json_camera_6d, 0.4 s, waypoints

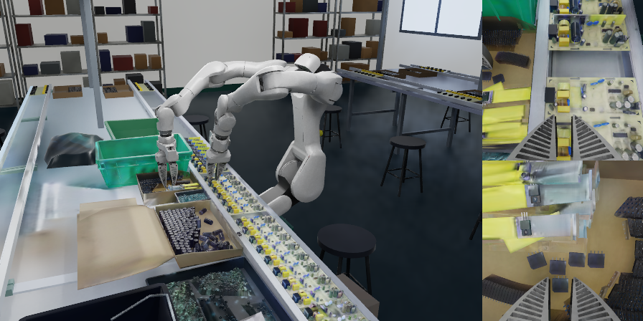R -333 111 2034, 0 94 35, -92 14 -38, 28. L -124 75 1967, -18 74 65, 94 -7 34, 20. Camera 826, 0 -94 -34
{"right": {"position": [-0.333, 0.111, 2.034], "rotation": [0.401, 0.319, -0.859, -0.916, 0.138, -0.377], "gripper": 0.028}, "left": {"position": [-0.124, 0.075, 1.967], "rotation": [-0.299, -0.669, 0.680, 0.938, -0.074, 0.340], "gripper": 0.020}}

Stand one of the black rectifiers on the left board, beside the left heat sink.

{"right": {"position": [-0.333, 0.113, 2.035], "rotation": [0.401, 0.319, -0.859, -0.916, 0.137, -0.377], "gripper": 0.028}, "left": {"position": [-0.124, 0.078, 1.966], "rotation": [-0.299, -0.665, 0.684, 0.937, -0.071, 0.341], "gripper": 0.009}}
